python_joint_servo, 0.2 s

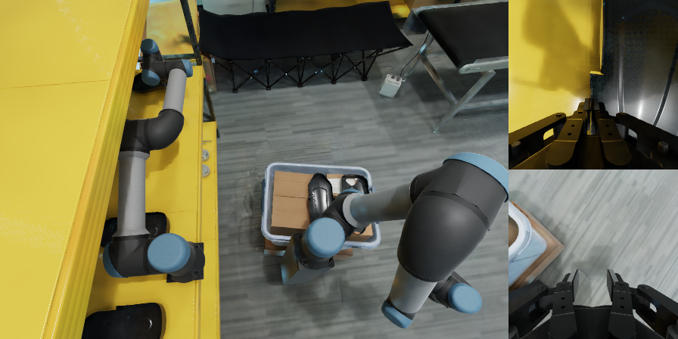R joints -320 -71 140 -160 -75 -85, -167 -645 -28, 15 -21 -97, -82 -57 0, 34. L joints -181 -17 23 -108 -86 -106, 945 387 40, 20 6 -98, 94 25 21, 3. Camera -180 -26 1044, 48 -2 -88, -9 -100 -2
right.servo_j([-5.592, -1.242, 2.452, -2.799, -1.309, -1.490])
right.gripper.move(0.034)
left.servo_j([-3.160, -0.298, 0.407, -1.879, -1.507, -1.842])
left.gripper.move(0.003)

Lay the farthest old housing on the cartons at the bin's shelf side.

left.servo_j([-3.161, -0.328, 0.415, -1.858, -1.506, -1.843])
left.gripper.move(0.000)
